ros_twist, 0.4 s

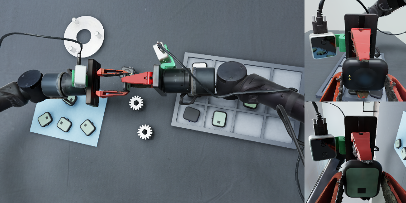R 447 -21 186, 3 100 0, 0 0 -100, 37. L 449 -2 182, -2 -100 -1, -100 2 0, 43. Camera 298 -215 852, 15 21 -97, 0 -98 -21

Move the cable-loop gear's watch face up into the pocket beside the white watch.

right_twist: {linear: {x: 0.002, y: -0.012, z: -0.002}, angular: {x: -0.01, y: -0.01, z: 0.00}}
right_gripper: {position: 0.024}
left_twist: {linear: {x: 0.001, y: 0.012, z: -0.003}, angular: {x: 0.00, y: 0.02, z: 0.00}}
left_gripper: {position: 0.060}
